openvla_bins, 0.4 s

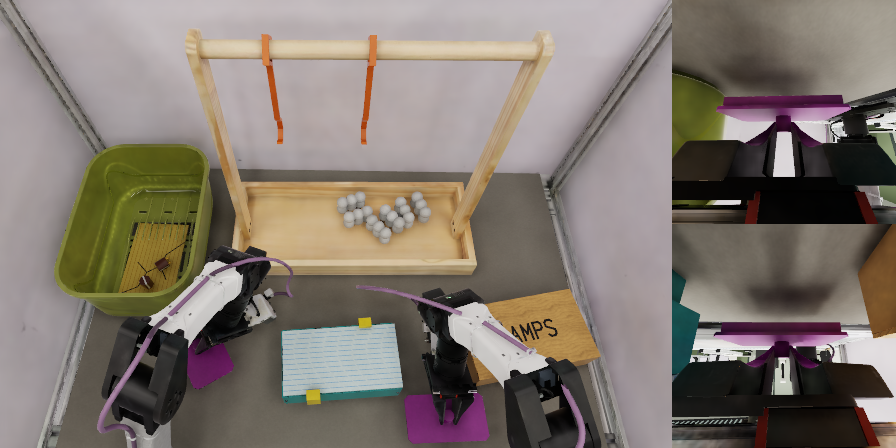R 215 368 918, 1 84 55, 100 -3 2, 22. L -280 246 981, -38 64 67, 51 75 -43, 22. Camera 1050, 1 -50 -86

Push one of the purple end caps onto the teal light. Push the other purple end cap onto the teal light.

133 129 120 142 102 120 0 138 126 124 136 155 120 0
